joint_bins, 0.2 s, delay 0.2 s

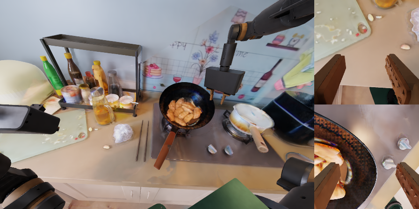R joints 71 99 50 83 15 79 40, 440 -492 224, -20 -15 -97, -95 -22 23, 46. L joints -153 -124 131 -124 10 153 -23, 488 179 203, 44 -16 -88, -34 -94 0, 32. Base. Head -24 42. Camera 183 -20 513, 67 -37 -64, -39 -91 12

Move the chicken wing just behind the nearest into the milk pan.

110 137 134 120 135 127 140 156 128 128 128 128 128 128 128 112 128 128 128 128 128
